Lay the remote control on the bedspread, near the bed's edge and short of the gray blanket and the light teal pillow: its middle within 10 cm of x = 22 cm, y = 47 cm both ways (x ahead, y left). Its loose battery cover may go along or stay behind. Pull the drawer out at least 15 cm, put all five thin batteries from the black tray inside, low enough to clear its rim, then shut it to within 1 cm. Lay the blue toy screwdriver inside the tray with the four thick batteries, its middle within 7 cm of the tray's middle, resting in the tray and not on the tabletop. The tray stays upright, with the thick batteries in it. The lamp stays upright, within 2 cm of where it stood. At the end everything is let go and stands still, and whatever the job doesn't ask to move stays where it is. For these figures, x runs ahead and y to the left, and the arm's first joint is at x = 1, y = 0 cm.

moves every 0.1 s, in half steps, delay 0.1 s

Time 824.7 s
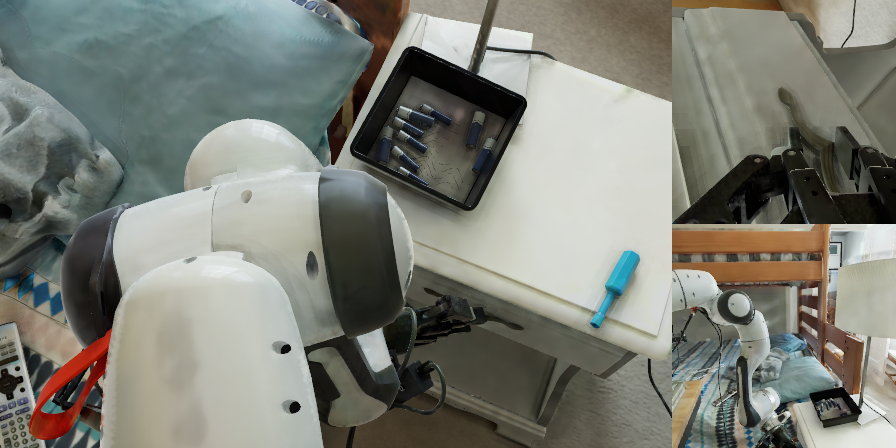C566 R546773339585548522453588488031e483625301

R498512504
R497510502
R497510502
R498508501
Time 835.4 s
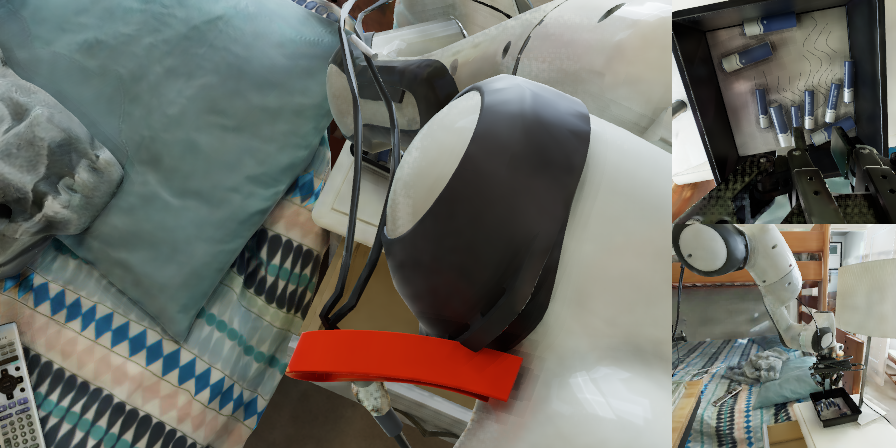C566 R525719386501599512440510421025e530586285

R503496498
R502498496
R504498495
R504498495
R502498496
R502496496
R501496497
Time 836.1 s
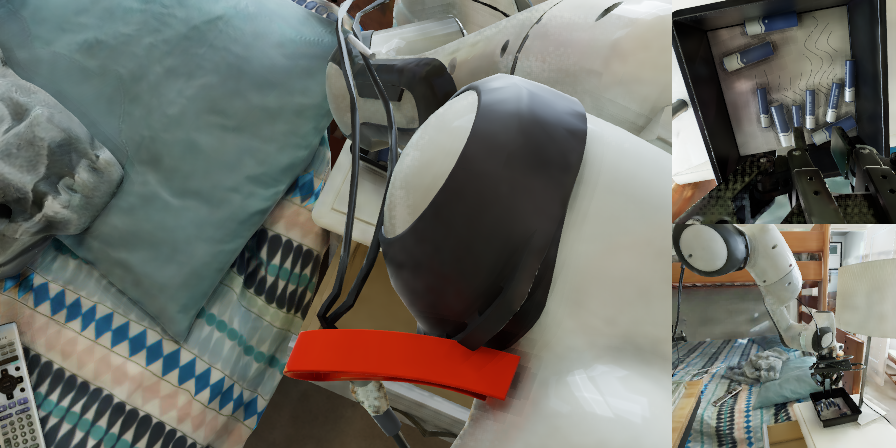C566 R525719387502599512440511421025e529586285

R501496497
R523508513506492491493
R547518531513486484493
R546518532514486485494
R545536542515486487500
R539552546515486490500
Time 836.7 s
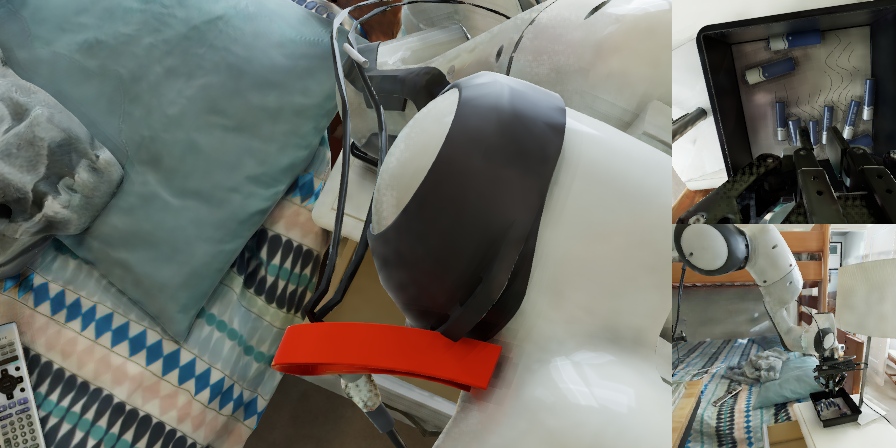C566 R530720388508599515444516419018e528586286

R529554543513488491500
R516564538511490495500
R505564533509494499500
R501562530508496502500
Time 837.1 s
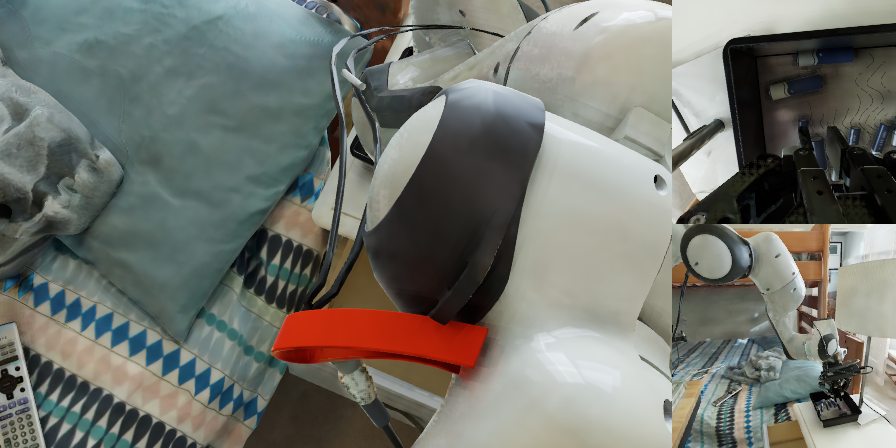C566 R535725391512598518448522417018e528591288

R501550526508496502500
R502544525508496502500
R501540523507496500500
R500536522507496500500
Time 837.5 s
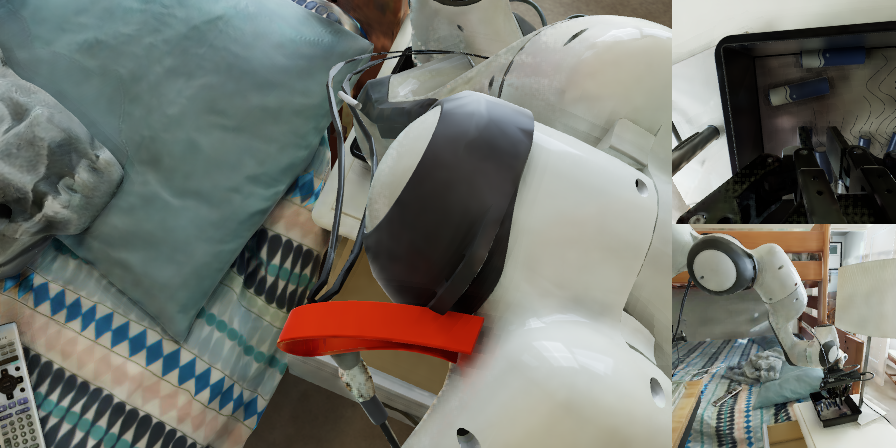C566 R536731392512598519449522417018e528596289

R499536520506496501500
R498536518506496501500
R500534517507498503500
R500532517506498501500
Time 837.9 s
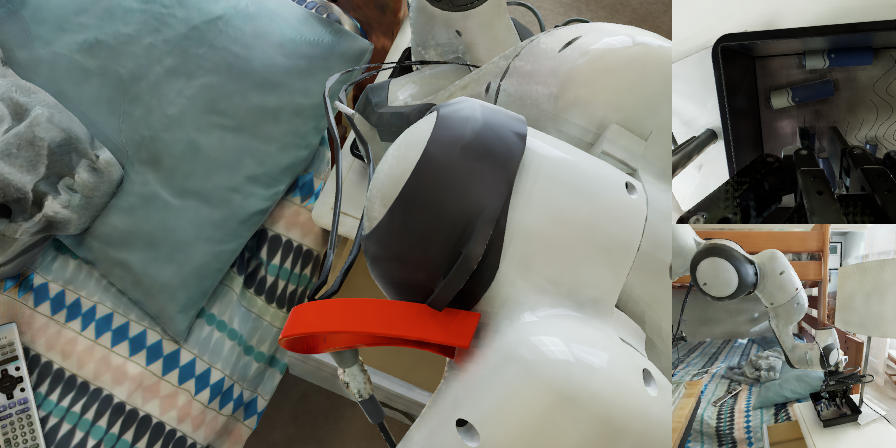C566 R536733393512598519449522417018e528599290

R500528517506498501500
R499526516507496500500
R497524514506496501500
R499522513506496501500
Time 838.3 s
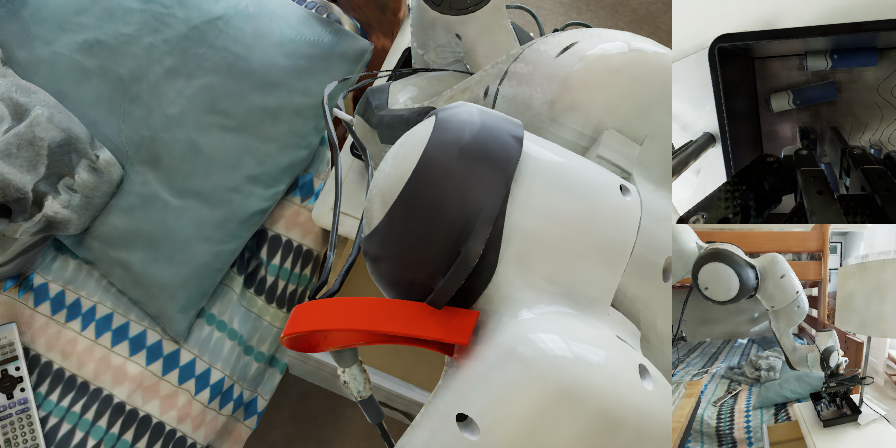C566 R536735393512598519449522417018e528600291

R499520513507498503500
R499518513507498503500
R499518513507498503500
R498518511507498503500
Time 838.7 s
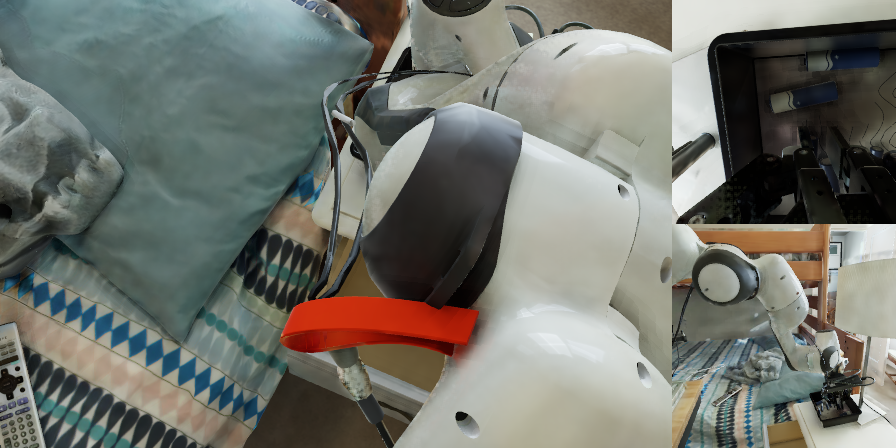C566 R536736393512597519449522417018e528601291

R498516511506498501500
R500512507
R501506504
R500500500500500500500
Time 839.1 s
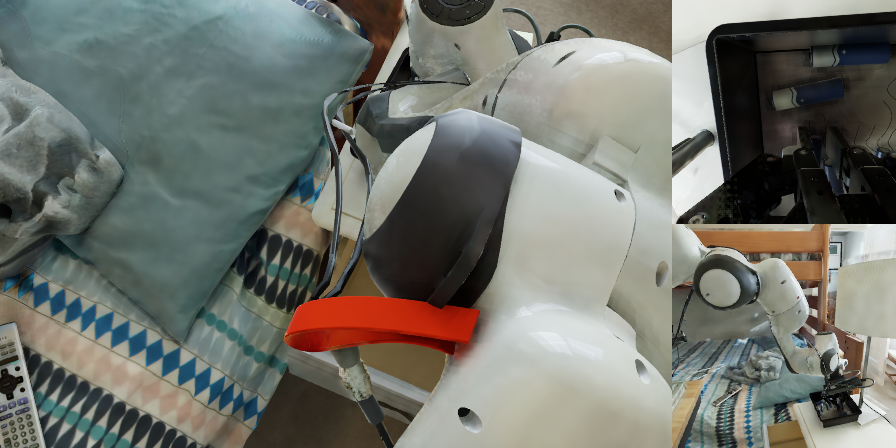C566 R536737394512597521450524416018e528603291

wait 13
R500502500
R500504500501502502500
R500504500
R500504500
R500504500501502502483
R500504500501502502483
R500504500501502502485
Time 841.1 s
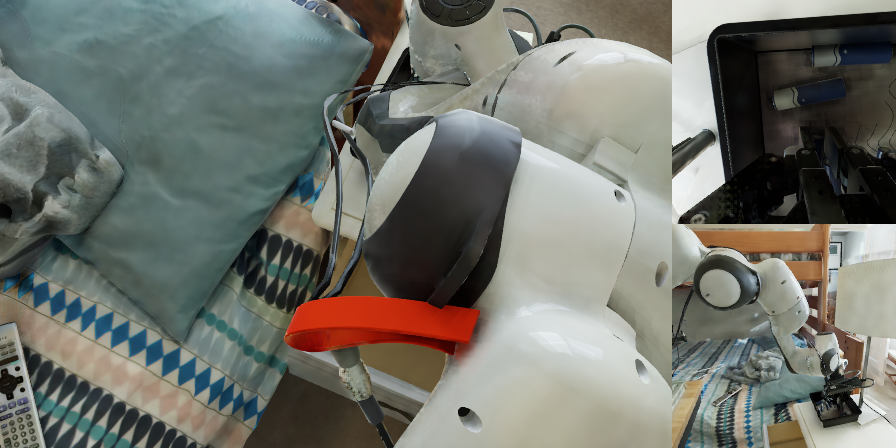C566 R536737395511597521450524416012e528603291

R500504500501502502491
R500504500501502502491
R500504500501502502491
R500498500
R499494498
R499486496
R497476492
R494458487
R488438482
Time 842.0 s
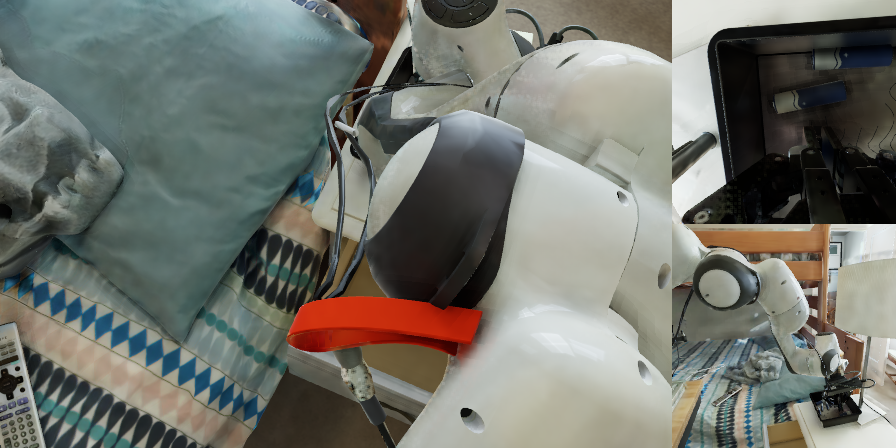C566 R536737395511597521450524417010e529602291

R484412472
R482390464
R485386464
R488392465
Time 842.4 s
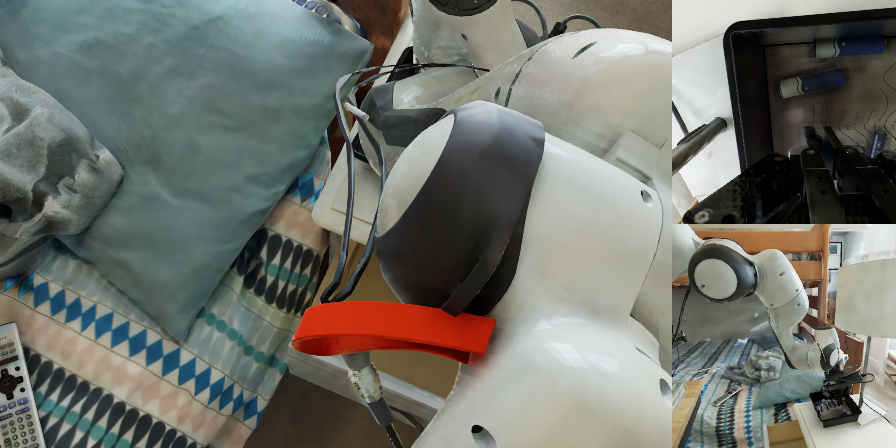C566 R535730395510597523449525418010e530598289

R490420463495500496491
R491448462493500497491
R492468464492500498491
R495476467492502498491
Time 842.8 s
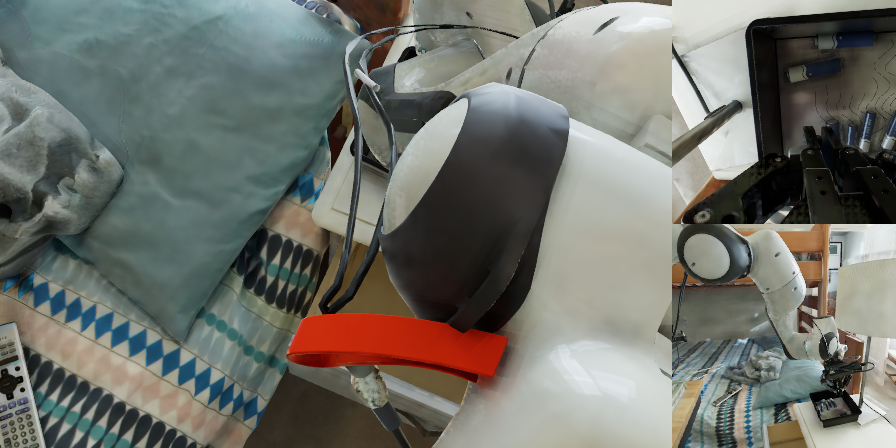C566 R534721394510596525450526417009e530590286

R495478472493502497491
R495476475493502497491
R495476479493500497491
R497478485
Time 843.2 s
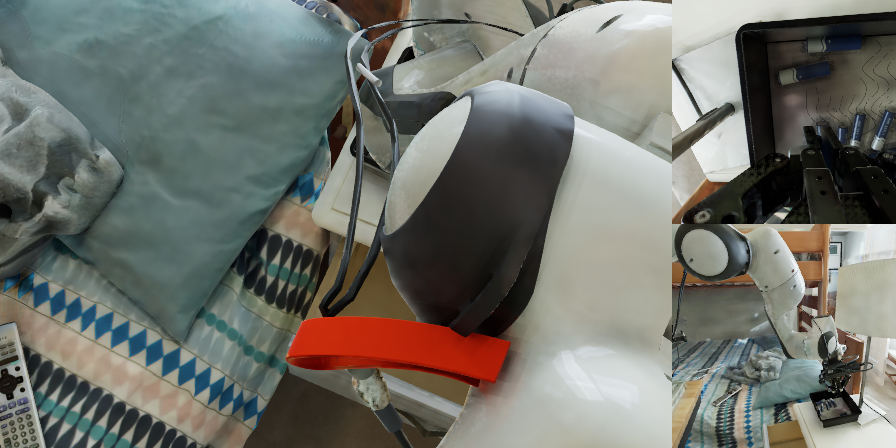C566 R534720392510597523450525417009e530588286

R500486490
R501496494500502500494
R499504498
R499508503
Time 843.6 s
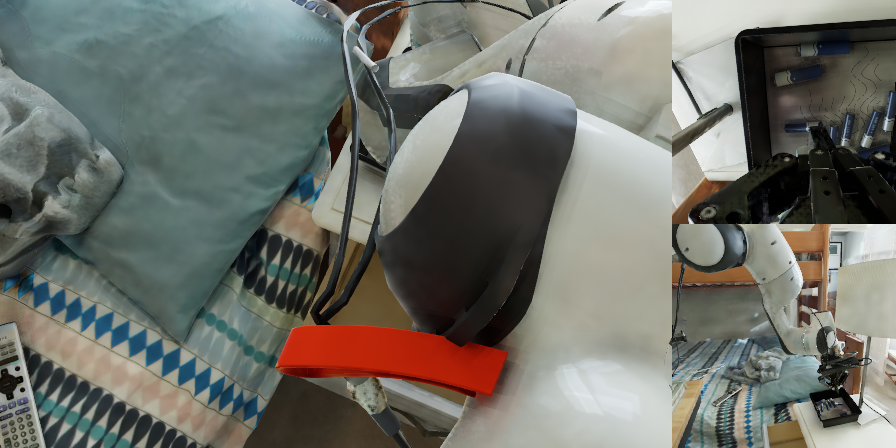C566 R534717390512597521450524417000e529585285

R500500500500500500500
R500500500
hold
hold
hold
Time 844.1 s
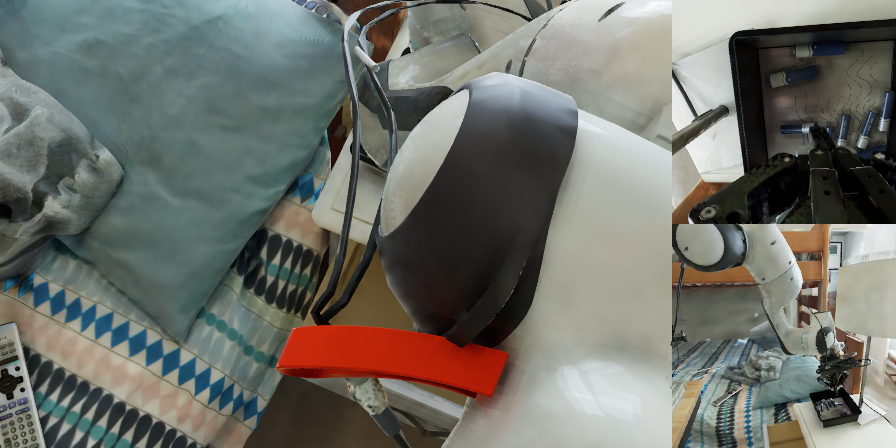C566 R533718389511597520450523417000e529585284

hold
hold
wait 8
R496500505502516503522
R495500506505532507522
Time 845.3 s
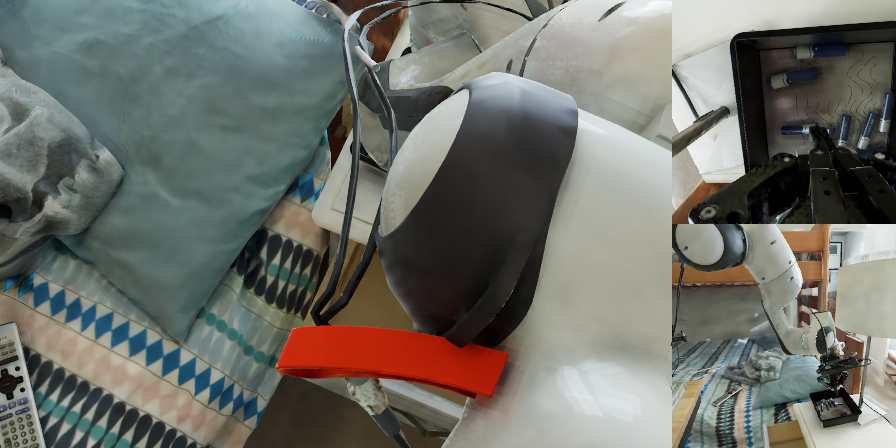C566 R534718389511597520449523417002e529584284

R492498510508544509519
R492498513508548509510
R490498514510552510500
R490498514510552510500
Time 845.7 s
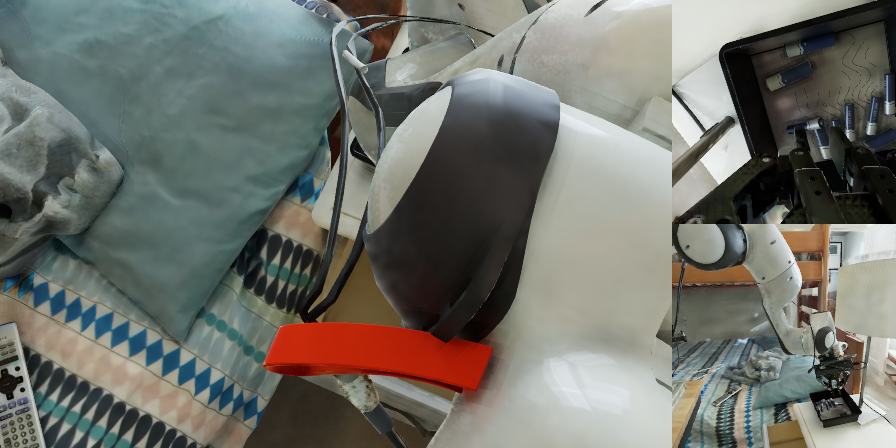C566 R533717390511597521432523431022e528584285

R492498513510552510500
R492498513508552509500
R492500513508554509500
R492500513508554509500
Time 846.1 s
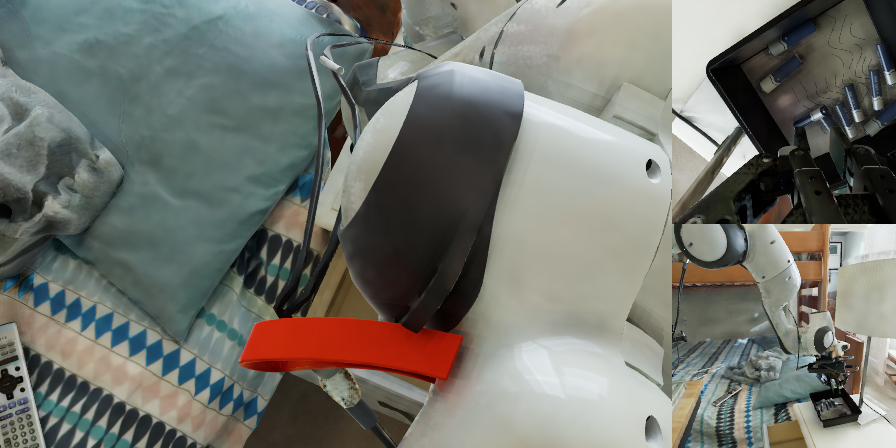C566 R532717391512597522415521452022e525584286

R490500514510554510500
R493500514510552510500
R493500514508552512500
R493500514508552512500
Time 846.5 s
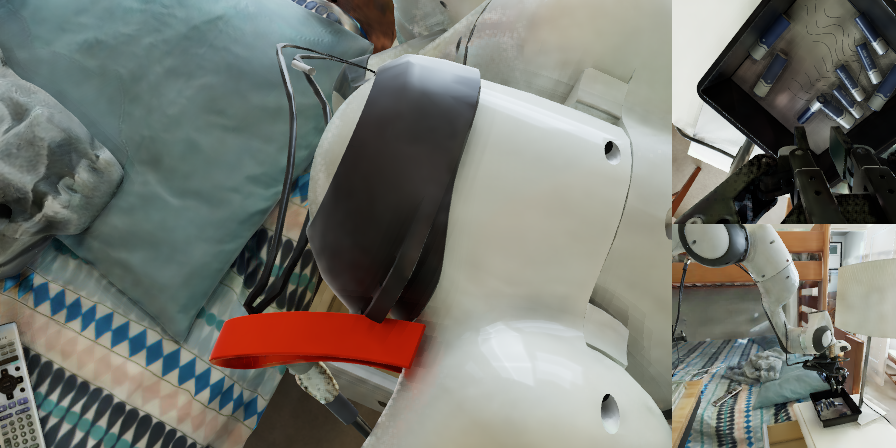C566 R531717393513597523404518479022e522583288

R491500516510554510500
R491502516508554509500
R491502516508552509500
R490504517507552510500
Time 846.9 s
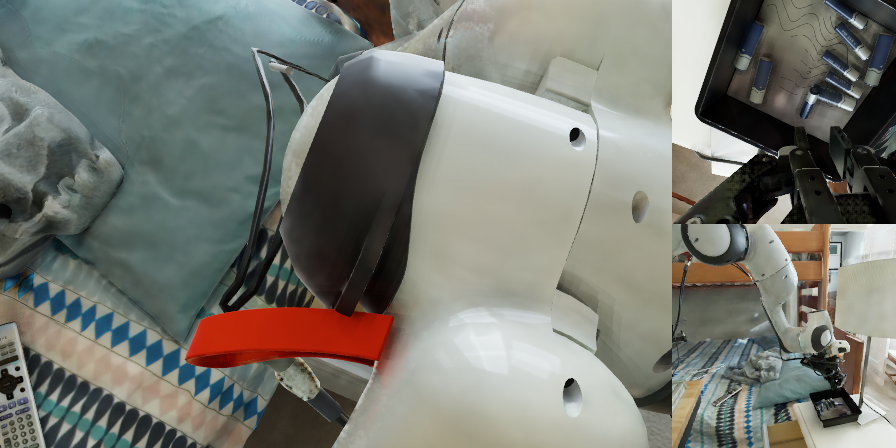C566 R530716394513596523401512507022e519583289

R493504514505536507500
R496504512504522502500
R500506510503510501500
R498506508
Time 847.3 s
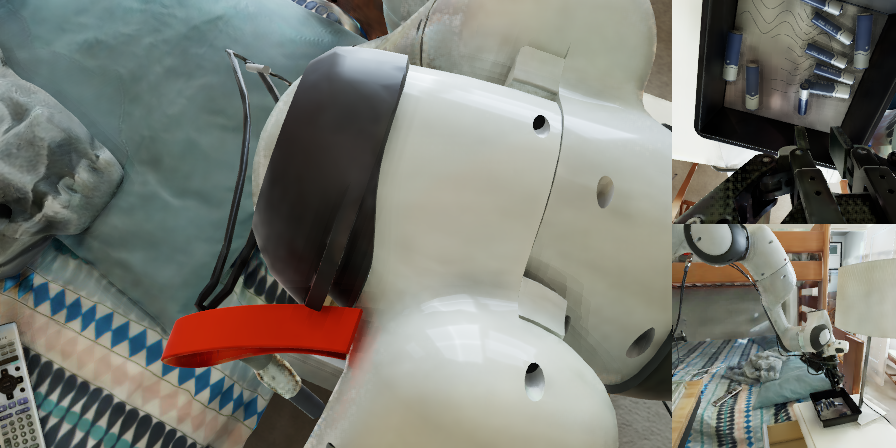C566 R529716395514596523403508525022e517582290

R498506508
R497506507
R497506507
R497506507
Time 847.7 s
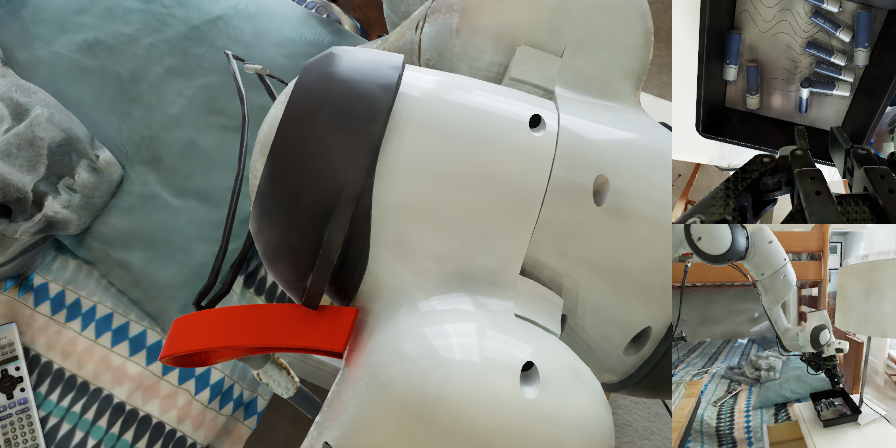C566 R529716395515596524404508526022e517582290

R499508506
R501508504
R502508503
R501508502
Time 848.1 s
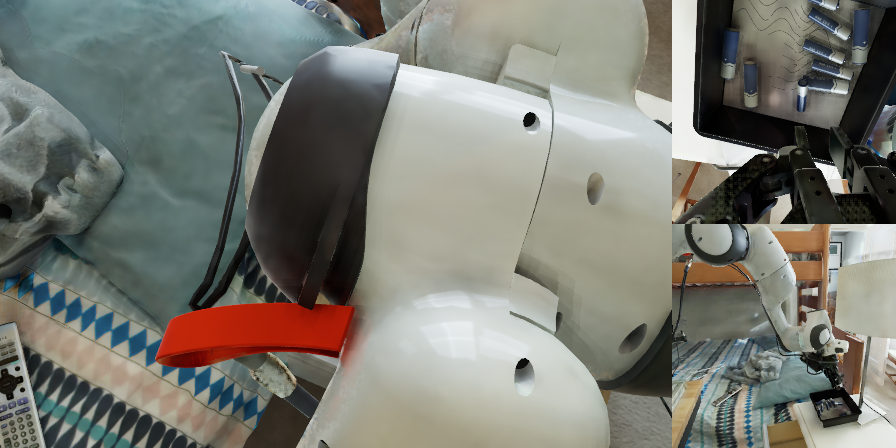C566 R529716395515596524404508526022e516583290

R501506502
hold
hold
hold
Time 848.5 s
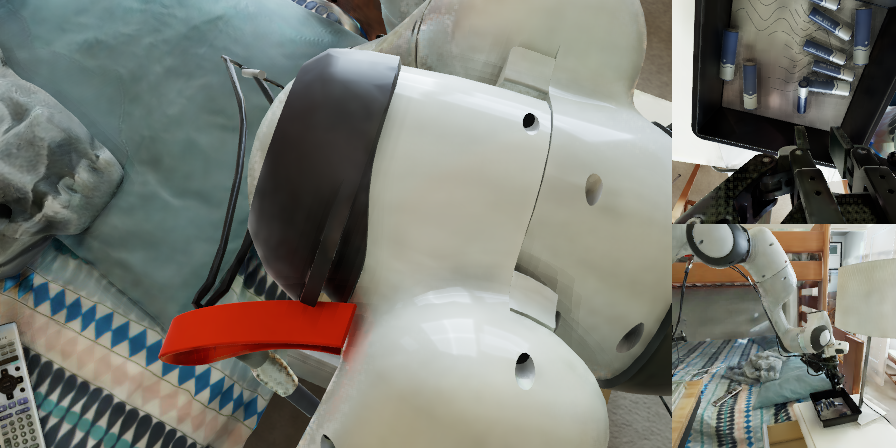C566 R529717396515596524404508526022e516584290

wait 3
R506526508
R512550518
R516564523
R516570523
R514566520
